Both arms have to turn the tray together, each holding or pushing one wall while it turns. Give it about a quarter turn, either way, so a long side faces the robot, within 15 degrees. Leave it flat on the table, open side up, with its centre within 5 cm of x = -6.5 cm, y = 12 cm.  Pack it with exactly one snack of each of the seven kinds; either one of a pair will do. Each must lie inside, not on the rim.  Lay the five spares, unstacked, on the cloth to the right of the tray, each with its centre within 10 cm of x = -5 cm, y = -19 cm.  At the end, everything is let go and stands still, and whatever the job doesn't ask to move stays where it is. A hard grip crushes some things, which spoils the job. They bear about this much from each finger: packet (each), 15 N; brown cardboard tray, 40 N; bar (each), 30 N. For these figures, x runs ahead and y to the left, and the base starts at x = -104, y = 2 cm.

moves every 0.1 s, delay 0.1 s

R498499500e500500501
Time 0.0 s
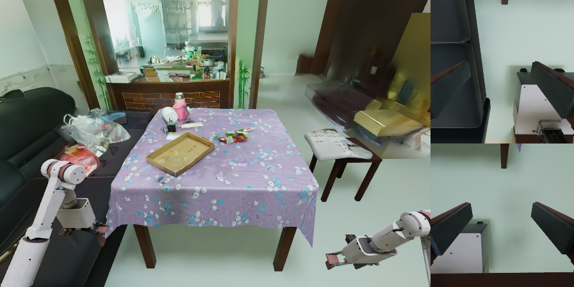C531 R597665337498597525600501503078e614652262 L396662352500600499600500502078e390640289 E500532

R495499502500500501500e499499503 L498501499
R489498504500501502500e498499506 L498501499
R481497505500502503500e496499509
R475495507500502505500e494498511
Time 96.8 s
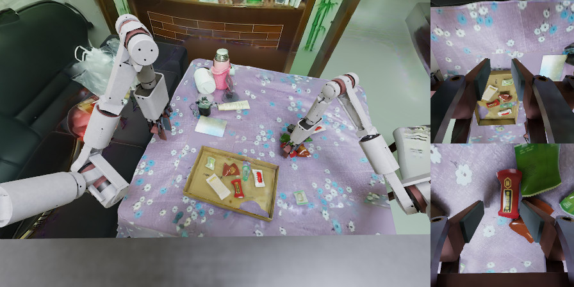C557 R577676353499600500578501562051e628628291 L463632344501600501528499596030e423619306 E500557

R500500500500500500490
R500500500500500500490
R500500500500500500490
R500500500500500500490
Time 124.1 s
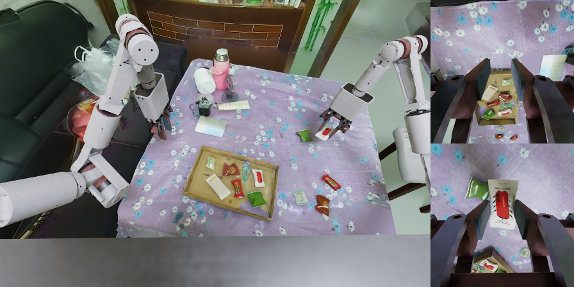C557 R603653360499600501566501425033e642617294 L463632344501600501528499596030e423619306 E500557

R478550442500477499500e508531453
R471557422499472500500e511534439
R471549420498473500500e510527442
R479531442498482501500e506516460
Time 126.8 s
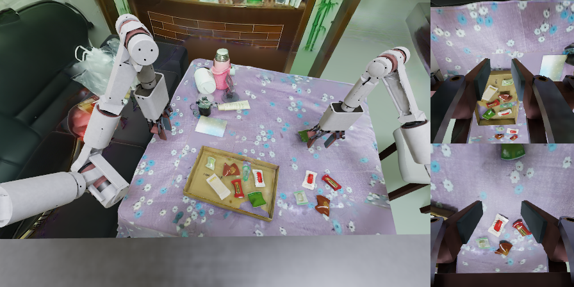C557 R593655349500600500600500503055e643616293 L463632344501600501528499596030e423619306 E500557

R505517549500492501500e481498517
R507519548499492500500e479497519
R506519539499492499500e481497516
R504513523500495499500e488498509
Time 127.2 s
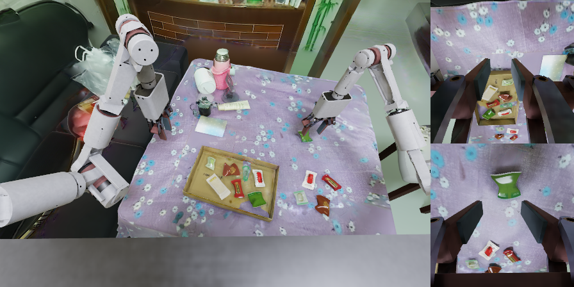C557 R596662369499600500599501515055e637616299 L463632344501600501528499596030e423619306 E500557

R501505509e495499503
hold
hold
hold
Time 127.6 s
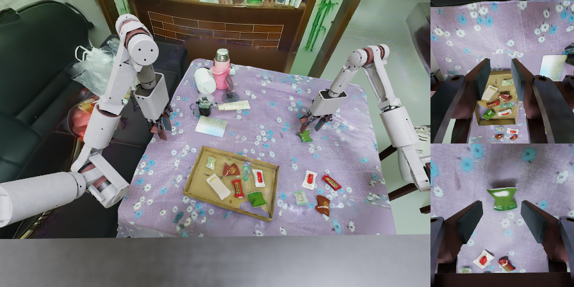C557 R596665373500600500598500518055e634616300 L463632344501600501528499596030e423619306 E500557

hold
R501512501500497500500e499504497
R504535501500493500500e498512489
R505541499499493500500e498513487
R503523497499497500500e499507493
R500505498
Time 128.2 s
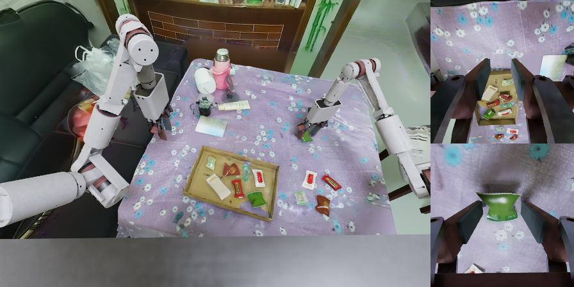C557 R598677373500600500597500526055e634619298 L463632344501600501528499596030e423619306 E500557

hold
hold
hold
R500500500500500500495
R500499500500500500495
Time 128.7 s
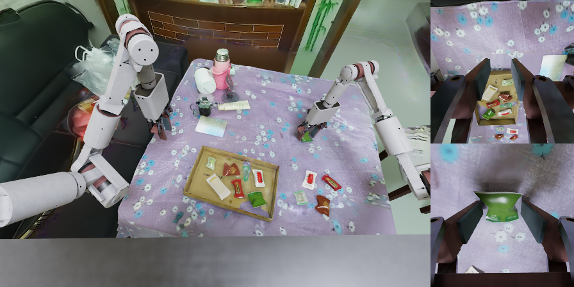C557 R598677373500600500597500526054e634619297 L463632344501600501528499596030e423619306 E500557

R500499500500500500495
R500500500500500500495
R500500500500500500495
R500500500500500500495
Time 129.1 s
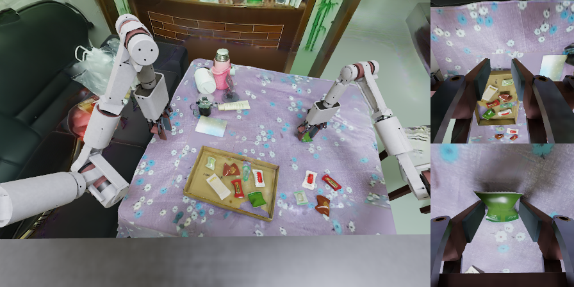C557 R598677373500600500597500526047e634619297 L463632344501600501528499596030e423619306 E500557

R500500500500500500495
R500500500500500500495
R500500500500500500495
R500500500500500500495
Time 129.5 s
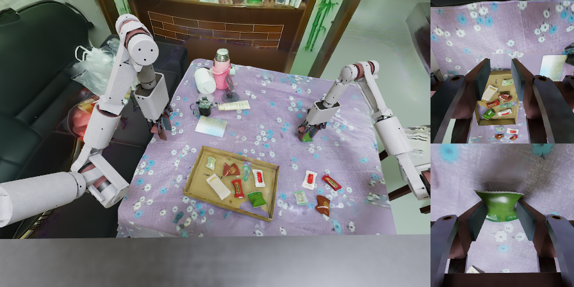C557 R598677373500600500597500526042e634619297 L463632344501600501529499596030e423619306 E500557

R500499500500500500495
R500499500500500500495
R500500500500500500495
R501500500500500500495
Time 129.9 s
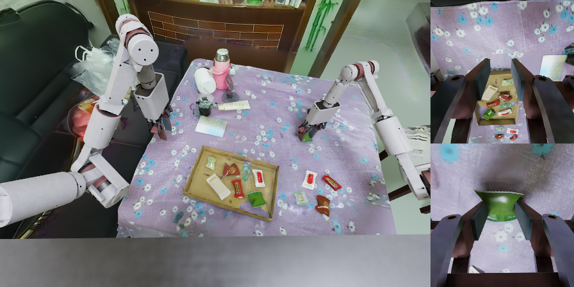C557 R598677373500600500597500526038e634619297 L463632344501600501529499596030e423619306 E500557

R500487500500500500495
R500475500499500500506
R503466489
R506463477500501500500
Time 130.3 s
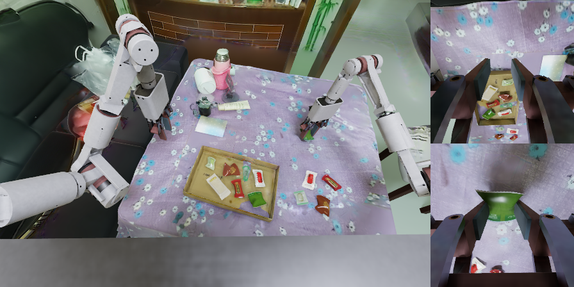C557 R597668371500600498596501526036e635618298 L463632344501600501528499596030e423619306 E500557

R510467468501502500500
R511471464501502500500
R512474461500502500500e513507481
R511474461e511506482
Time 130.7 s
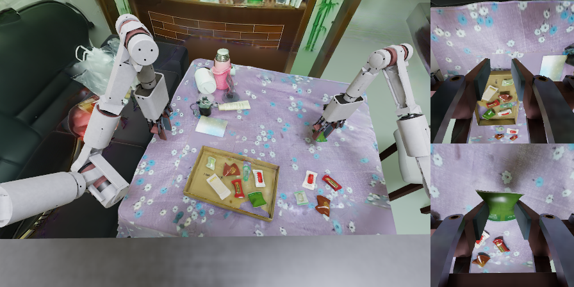C557 R601656358499600499597501524036e641617294 L463632344501600501528499596030e423619306 E500557

R510474460501502500500
R511474460
R511474461500502500500
R511474461
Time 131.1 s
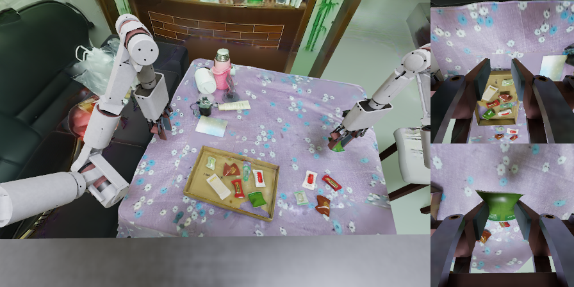C557 R606644339499600499598501521036e646619287 L463632344501600501529499596030e423619306 E500557

R511473461501502500500
R511473461
R506485478
R502496495
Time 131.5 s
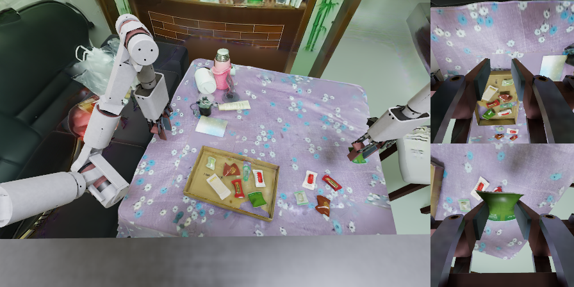C557 R610635325499600500598501519036e649619284 L463632344501600501529499596030e423619306 E500557

hold
hold
R500507499500501500500e501503494
R501524494499502501500e507509477
R504545486499502501500e514515455
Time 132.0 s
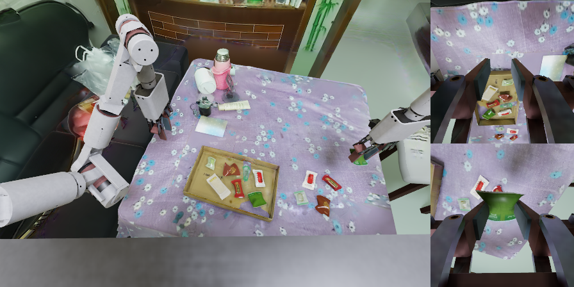C557 R610637325499600500598501518036e651620280 L463632344501600501528499596030e423619306 E500557

R507560476499502500500e519516437
R510565467e522511427
R511563460e522503425
R511555459e520496431
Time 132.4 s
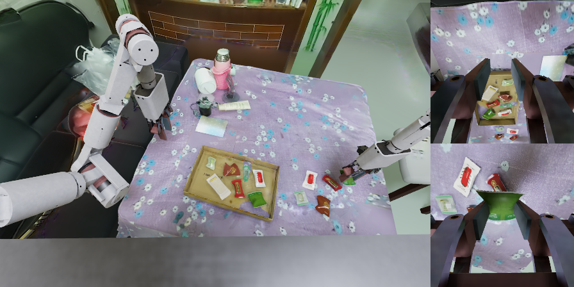C557 R613664314498600501599502515036e659624254 L463632344501600501529499596030e423619306 E500557

R509541463499499498500e516492446
R506524475e509493467
R502509489e504496487
R501502497
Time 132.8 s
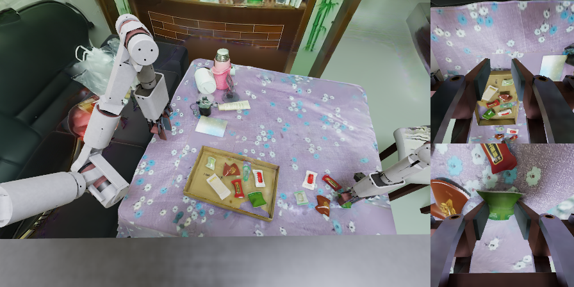C557 R616676303499600499599501516036e664623237 L463632344501600501529499596030e423619306 E500557

hold
hold
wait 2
R500498500500500500514
R500498500500500500512
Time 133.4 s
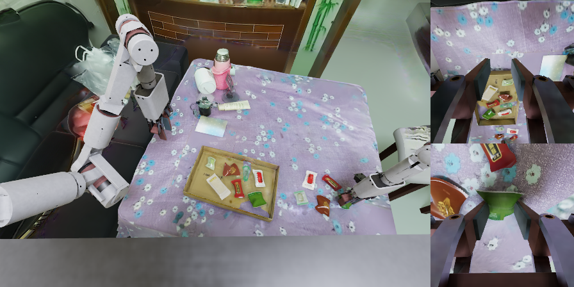C557 R616676303500600500599501516037e664623237 L463632344501600501529499596030e423619306 E500557

R500486501500500500508
R500475501
R504463510
R508455518
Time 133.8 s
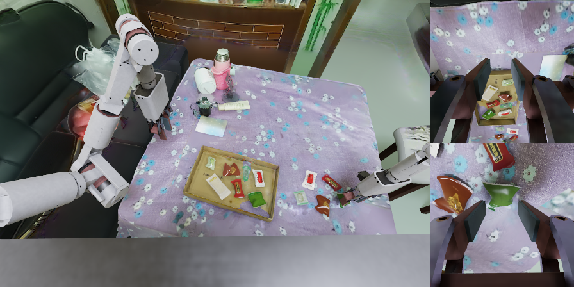C557 R616669303500600498599501516047e664622241 L463632344501600501529499596030e423619306 E500557

R511453525
R511454527
R506473517
R501492507
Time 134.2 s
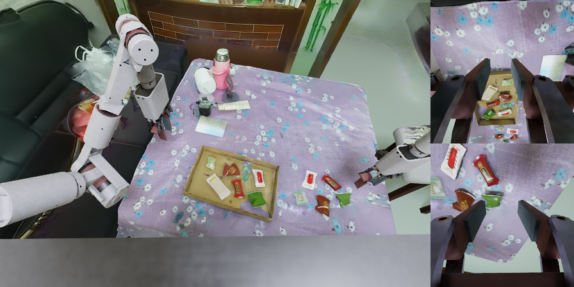C557 R620649313500600501599500516047e664620256 L463632344501600501528499596030e423619306 E500557

hold
hold
hold
hold
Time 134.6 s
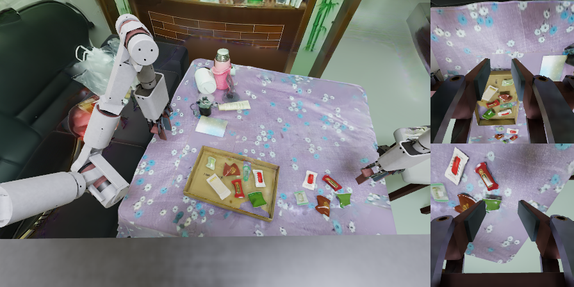C557 R620649313500600500599500516047e664619257 L463632344501600501529499596030e423619306 E500557

hold
hold
hold
hold
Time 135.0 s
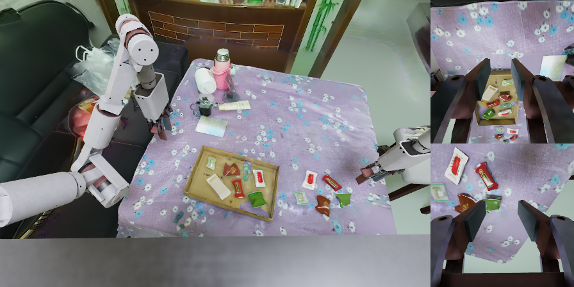C557 R620649313500600500599500516047e664619257 L463632344501600501529499596030e423619306 E500557

hold
hold
hold
hold
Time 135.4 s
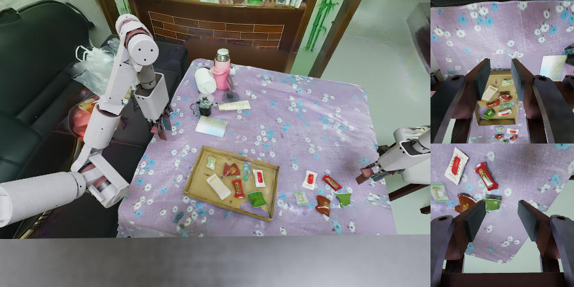C557 R620649313500600500599500516047e664619257 L463632344501600501529499596030e423619306 E500557

done
